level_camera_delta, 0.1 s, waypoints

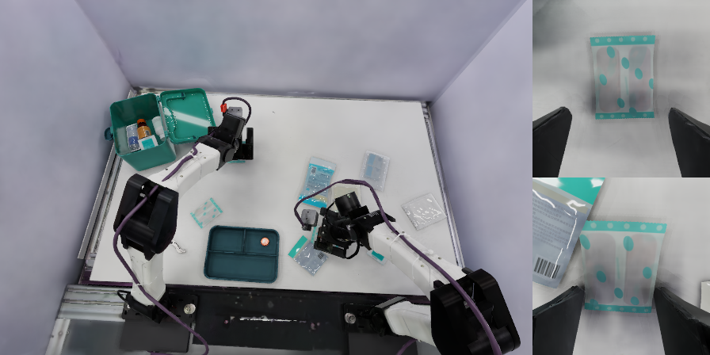R 200 849 158, -36 93 8, 25 2 97, 62. L -113 815 446, 0 79 62, 100 2 -2, 87. Camera 866, 0 92 39, 100 0 0

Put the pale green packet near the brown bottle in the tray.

R502502500501500500495 L504492510506497498501
